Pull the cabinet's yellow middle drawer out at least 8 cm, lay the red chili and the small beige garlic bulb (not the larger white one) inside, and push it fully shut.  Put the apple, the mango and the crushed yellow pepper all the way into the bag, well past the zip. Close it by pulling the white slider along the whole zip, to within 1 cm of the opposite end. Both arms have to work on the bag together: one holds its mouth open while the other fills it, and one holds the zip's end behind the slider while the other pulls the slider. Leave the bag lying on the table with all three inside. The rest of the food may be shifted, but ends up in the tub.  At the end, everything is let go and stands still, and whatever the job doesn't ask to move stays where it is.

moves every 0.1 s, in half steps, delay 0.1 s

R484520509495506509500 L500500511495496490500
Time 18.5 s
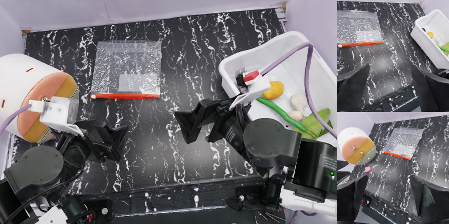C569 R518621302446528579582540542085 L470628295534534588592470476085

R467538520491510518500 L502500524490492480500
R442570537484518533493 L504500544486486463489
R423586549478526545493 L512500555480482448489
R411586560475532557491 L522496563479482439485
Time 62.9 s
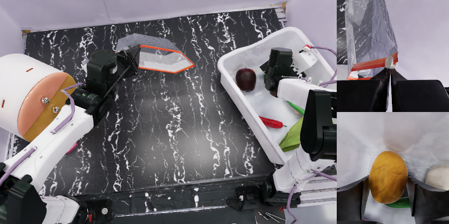C569 R609703369557559557560518422066 L478651361514539591467415542001

R444366467504492501490
R420330474515484499490
R399302479523478500490
R393296479528476499490
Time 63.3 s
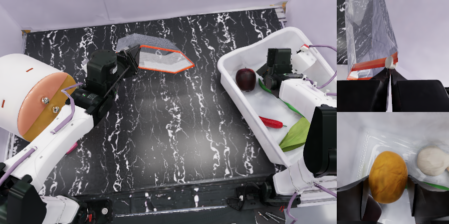C569 R601695360551566555565512425066 L478651361514539591467415542001

R386314474525476501490
R381336464522478499490
R372358461519478500490
R370368460521478501490
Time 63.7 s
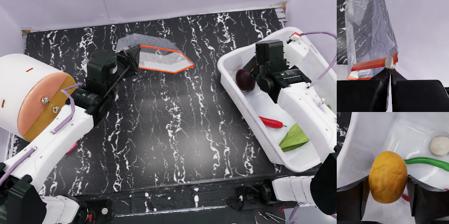C569 R580675354539565565576517438066 L478651361514539591467415542001

R367374463525474501490
R368378466527472503490
R364384471530470504490
R359388478531470507490
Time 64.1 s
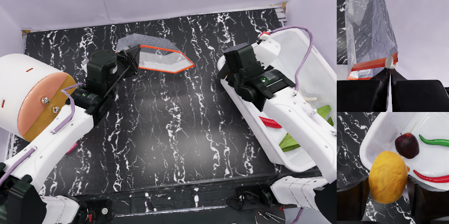C569 R556668346523567570588517455066 L478651361514539591467415542001

R354396480533470510490
R350404485530472511490
R346412490528472510490
R346418490528472512490
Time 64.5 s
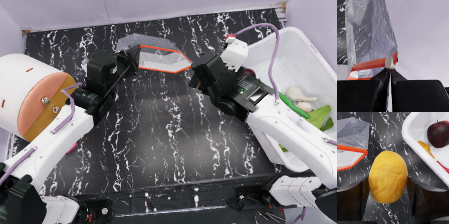C569 R531662340505565576595520477066 L478651361514539591467415542001

R357416491527476514490
R369414494528478516490
R395412503528484516490
R417414507526488516490
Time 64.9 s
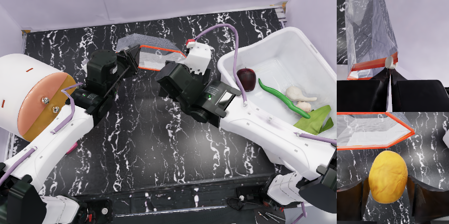C569 R509661334491565576598521494066 L478651361514539591467415542001

R446416515526496516490
R466416518526498516490
R481420519524502515490
R484420520524502515490
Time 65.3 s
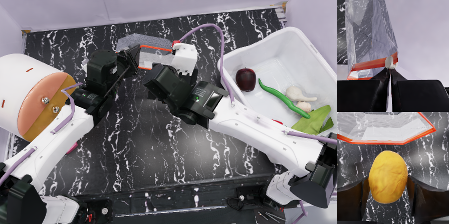C569 R502660333487564576598522498066 L478651361514539591467415542001

R484420520524502515490
R484420520524502515490
R485426518524502515490
R491440514519504513490
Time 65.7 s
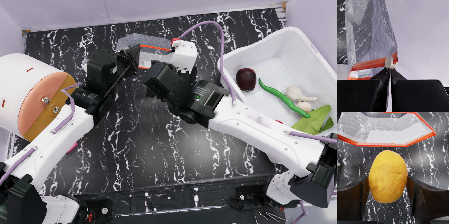C569 R501657335485561578597524500066 L478651361514539591467415542001

R498458506514502509490
R503468503508502507490
R504478499504502506490
R503492499
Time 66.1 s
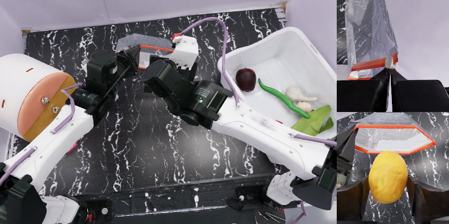C569 R500651336484555582596528500066 L478651361514539591467415542001

R501504498
R499510497
R499510497
R499510497
R498510499
R498510499
R499510497
R499510497
R499510497
R496518511497498497490
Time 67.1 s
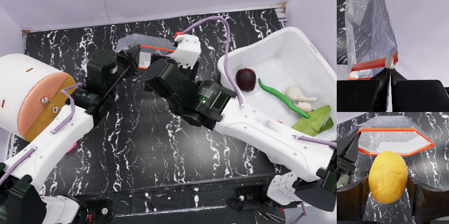C569 R500649336483554583596529500066 L478651361514539591467415542001

R495526526497496497490
R492538546499494497490
R487548566498492499490
R490550571499494497490
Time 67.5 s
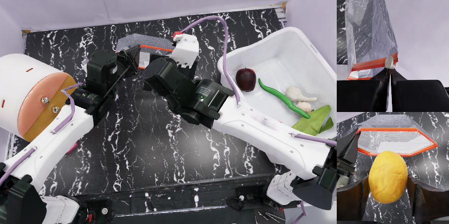C569 R499651338482554582595530501066 L478651361514539591467415542001

R489554566499494497490
R484550550499492496490
R483544543501492498490
R484538539501494498490
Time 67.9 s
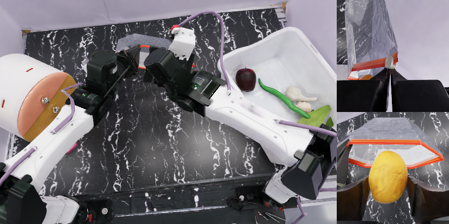C569 R498657347482555582596530501066 L478651361514539591467415542001

R486538540
R490536541
R492528540
R495518538
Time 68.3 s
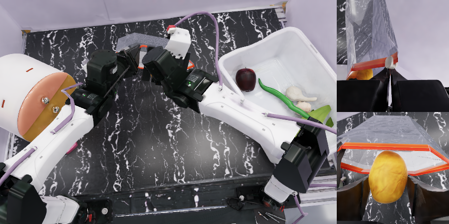C569 R496662351482556581596529502066 L478651361514539591467415542001

R495506532
R494500530
R494502530
R493506531
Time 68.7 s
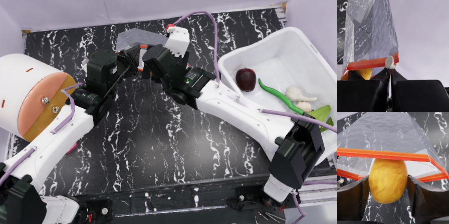C569 R496664353482556581596529502066 L478651361514539591467415542001

R494510534
R496508530
R496504524
R497500520
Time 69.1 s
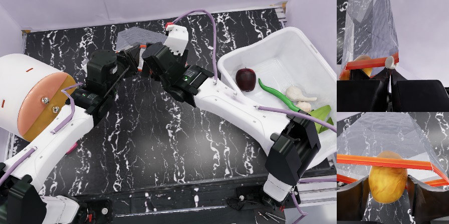C569 R495665355482556581596529502066 L478651361514539591467415542001

R498500518
R498500518
R499502515
R499502510
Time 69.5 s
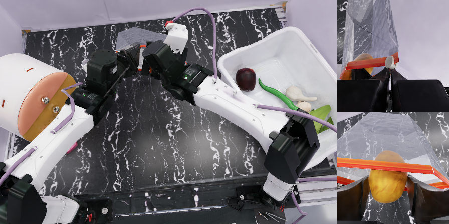C569 R495665357481555581596529502066 L478651361514539591467415542001

hold
hold
hold
hold
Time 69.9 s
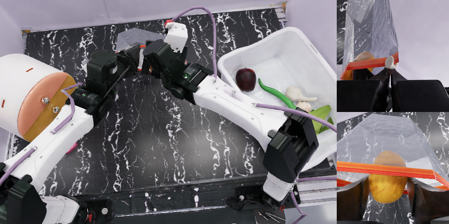C569 R495665358480555581596529504066 L478651361514539591467415542001

hold
R501500498500500500519
R501500498500500500519
R501500498500500500518
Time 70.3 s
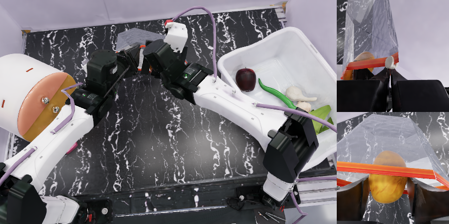C569 R495665358480555581596529504074 L478651361514539591467415542001

hold
hold
hold
hold
